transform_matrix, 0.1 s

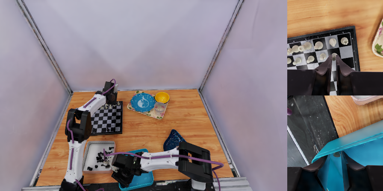R 40 74 31, -14 49 -86, 88 -33 -33, 24. L 559 175 69, 61 -7 -79, -14 -99 -3, 7. Camera -108 -16 886, 67 -4 -74, -4 -100 1
right matrix: 0.451 0.881 -0.139 0.040 0.805 -0.335 0.490 0.074 0.385 -0.333 -0.861 0.031; gripper: 0.024
left matrix: 0.776 -0.140 0.615 0.559 -0.127 -0.990 -0.065 0.175 0.618 -0.027 -0.786 0.069; gripper: 0.007

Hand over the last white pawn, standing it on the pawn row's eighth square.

right matrix: 0.464 0.874 -0.143 0.038 0.802 -0.347 0.486 0.071 0.375 -0.340 -0.862 0.026
left matrix: 0.788 -0.141 0.600 0.558 -0.130 -0.990 -0.061 0.176 0.602 -0.030 -0.798 0.051; gripper: 0.000
